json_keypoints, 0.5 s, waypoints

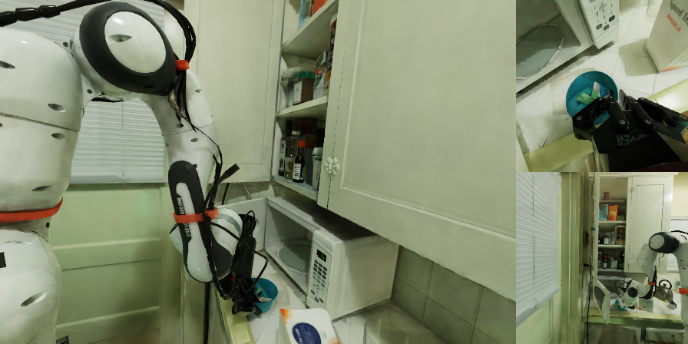R 472 -32 32, 55 -36 -75, -74 -63 -23, 20. Camera 53 -404 503, 71 69 -13, 70 -71 7
{"arm": {"points": [406.1, 11.3, 122.4, 487.0, -19.5, 36.8, 457.1, -45.0, 27.3]}}

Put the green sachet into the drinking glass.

{"arm": {"points": [405.6, 11.5, 129.0, 487.1, -18.7, 43.9, 457.6, -44.0, 34.1]}}
